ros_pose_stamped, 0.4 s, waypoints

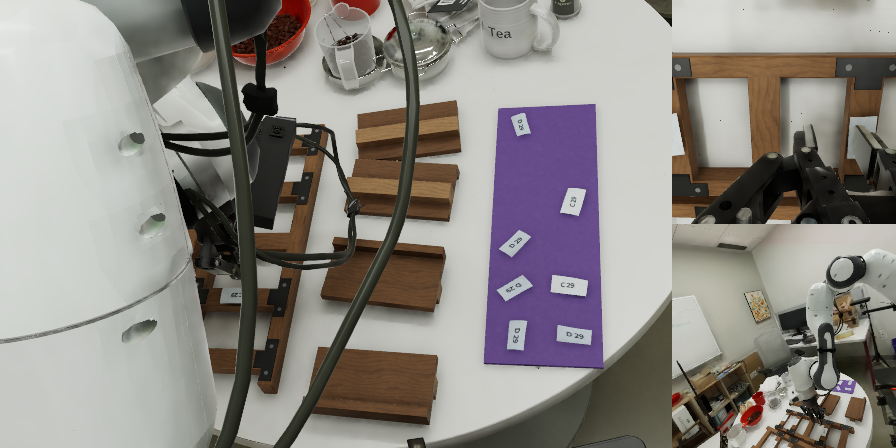R 511 44 66, -1 1 -100, -95 31 1, 34. Camera -84 -175 853, 61 10 -79, -15 -96 -23
pose: {position: {x: 0.5114, y: 0.0443, z: 0.0656}, orientation: {x: 0.589, y: -0.808, z: -0.006, w: 0.001}}
gripper: {position: 0.0335}

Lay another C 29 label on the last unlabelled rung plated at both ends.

pose: {position: {x: 0.4524, y: -0.1224, z: 0.0823}, orientation: {x: 0.576, y: -0.817, z: -0.001, w: -0.001}}
gripper: {position: 0.0333}
